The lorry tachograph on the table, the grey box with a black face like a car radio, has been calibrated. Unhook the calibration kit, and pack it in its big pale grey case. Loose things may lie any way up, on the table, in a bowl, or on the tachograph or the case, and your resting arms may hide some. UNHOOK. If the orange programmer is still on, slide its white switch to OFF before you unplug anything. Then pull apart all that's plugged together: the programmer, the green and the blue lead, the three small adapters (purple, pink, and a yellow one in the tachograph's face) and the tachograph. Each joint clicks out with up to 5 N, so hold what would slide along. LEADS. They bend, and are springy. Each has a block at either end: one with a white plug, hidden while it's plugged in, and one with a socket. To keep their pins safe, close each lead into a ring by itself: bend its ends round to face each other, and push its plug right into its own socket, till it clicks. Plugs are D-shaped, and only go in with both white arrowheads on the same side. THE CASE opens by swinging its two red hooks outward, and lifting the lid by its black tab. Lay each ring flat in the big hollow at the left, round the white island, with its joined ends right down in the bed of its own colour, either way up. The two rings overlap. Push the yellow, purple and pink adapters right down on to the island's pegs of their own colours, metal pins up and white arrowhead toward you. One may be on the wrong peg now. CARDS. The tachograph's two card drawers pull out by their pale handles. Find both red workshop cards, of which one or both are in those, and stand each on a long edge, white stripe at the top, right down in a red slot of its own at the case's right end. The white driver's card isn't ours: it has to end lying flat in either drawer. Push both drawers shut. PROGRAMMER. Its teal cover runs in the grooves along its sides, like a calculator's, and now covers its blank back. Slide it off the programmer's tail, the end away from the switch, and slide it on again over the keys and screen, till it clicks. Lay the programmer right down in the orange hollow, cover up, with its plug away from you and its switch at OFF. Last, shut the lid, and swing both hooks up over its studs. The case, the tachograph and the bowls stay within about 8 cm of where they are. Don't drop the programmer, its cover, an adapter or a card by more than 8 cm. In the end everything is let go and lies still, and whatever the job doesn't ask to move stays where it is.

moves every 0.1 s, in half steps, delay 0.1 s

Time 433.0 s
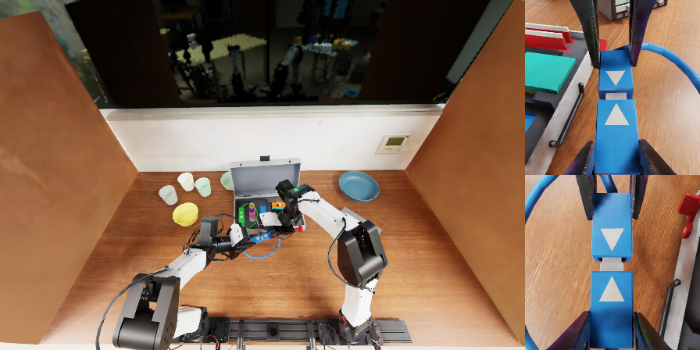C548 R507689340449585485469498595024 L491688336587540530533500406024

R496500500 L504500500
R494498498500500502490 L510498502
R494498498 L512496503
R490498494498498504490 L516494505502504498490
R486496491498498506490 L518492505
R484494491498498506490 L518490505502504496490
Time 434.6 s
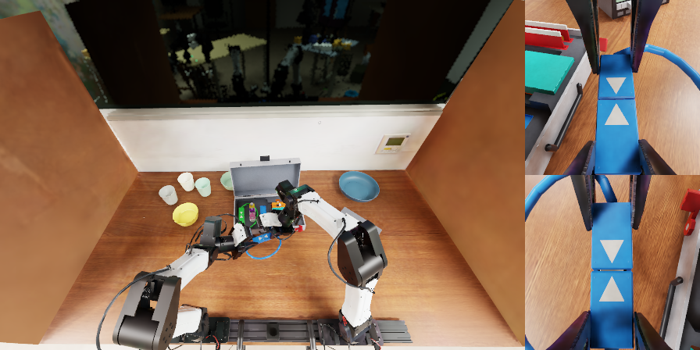C548 R507690340450585485468498595024 L494689336586541530534499406024

R488492495498498506490 L506488502504504496490
R486492495498498506490 L506488502
R486492493498498506490 L506488502
R486490495498498506490 L506488502502504498522
R486492493498498506490 L506486502502504498522
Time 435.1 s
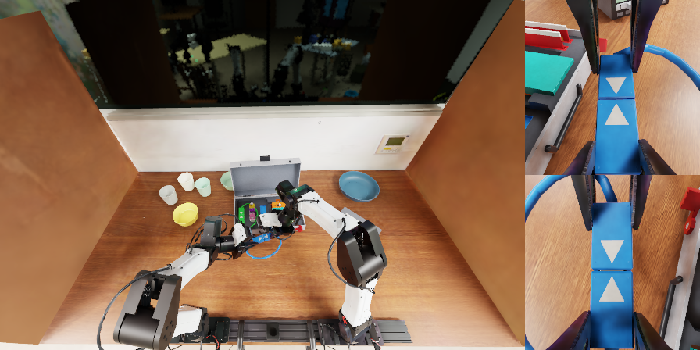C548 R507690340450585485468498595024 L494689336586541530533499406025

R488492495498498506490 L504488502504504498518
R506498508 L496504502
R513502515504504496490 L492510502
R513502515504504496490 L492510502498496504500
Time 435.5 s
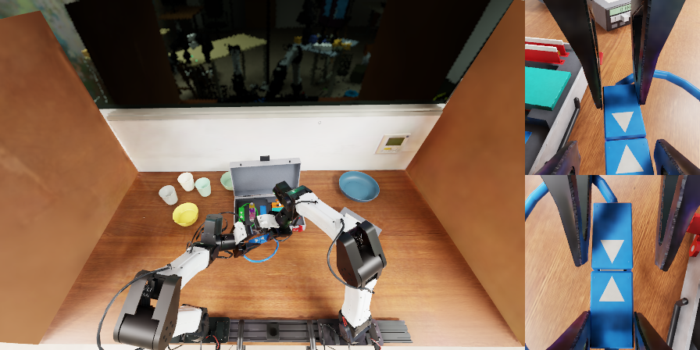C548 R503689337447583481466499594024 L495686336588538528530500405045

R513504513504504494490 L474504495498494504500
R515506513504504492490 L457500488496494504500
R517508515504504492490 L443486487502494504500
R519510515504504490490 L443474487508498502500
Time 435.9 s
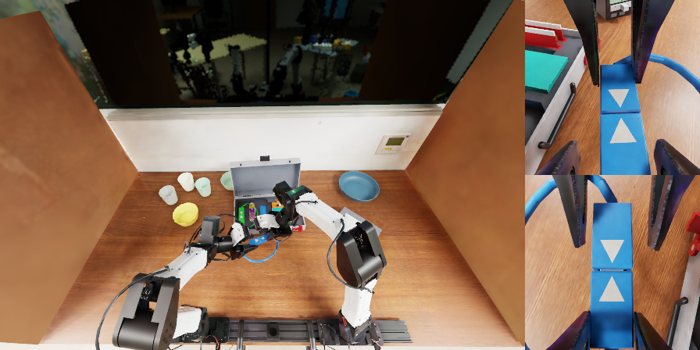C548 R504689337447583482466499594024 L491688334587542527533494406045

R513506529504526492490 L423472484514502503500
R506504542504550494490 L403476480518504501500
R506502546500570496490 L430476491528506499500
R510496541494580496490 L470478507538510500500
